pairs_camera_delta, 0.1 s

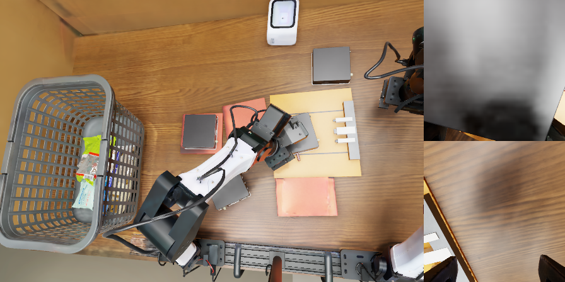R 459 -85 693, 25 21 95, 93 24 -29, 61. L 198 18 826, 50 5 86, 46 83 -32, 69. Camera 858, -24 -21 -95

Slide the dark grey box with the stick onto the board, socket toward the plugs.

R: position x=+0 y=+0 z=+0 rotation rx=-0.1 ry=+0.0 rz=+0.1 grip=-1 | L: position x=+1 y=-6 z=-4 rotation rx=+0.9 ry=+0.2 rz=-0.7 grip=-1
